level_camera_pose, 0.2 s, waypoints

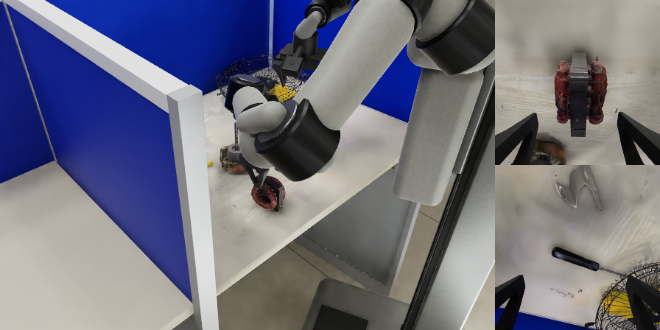R 133 543 1016, 0 100 0, -92 0 39, 89. L 44 630 773, 1 100 1, -65 1 -76, 69. Camera 715, 0 62 79, 100 0 0
R533636504500600500408500539089 L511658443501600501435501424069

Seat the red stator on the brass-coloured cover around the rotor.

R534636504 L511660443501600500435501424070
